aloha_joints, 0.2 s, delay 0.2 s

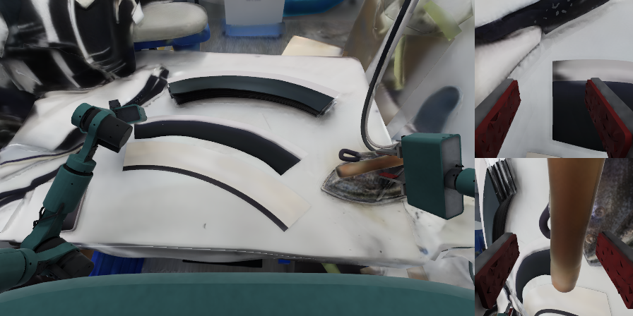R joints 116 -88 68 138 7 -112 -80, 438 -341 139, 65 23 -73, -68 -24 -69, 52. L joints -111 -92 122 -107 23 92 -42, 653 367 63, 63 18 -75, 28 -96 0, 40. Base. Head 0 58. Camera 162 0 607, 53 2 -85, 0 -100 -2
[-1.945, -1.599, 2.127, -1.870, 0.403, 1.610, -0.737, 0.47, 2.021, -1.534, 1.182, 2.415, 0.121, -1.961, -1.403, 0.60, 0.000, 0.000, 0.000, 0.000, 1.013]

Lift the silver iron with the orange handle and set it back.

[-1.945, -1.599, 2.127, -1.870, 0.403, 1.610, -0.737, 0.47, 1.970, -1.496, 1.305, 2.297, 0.189, -1.798, -1.507, 0.55, 0.000, 0.000, 0.000, 0.000, 1.012]
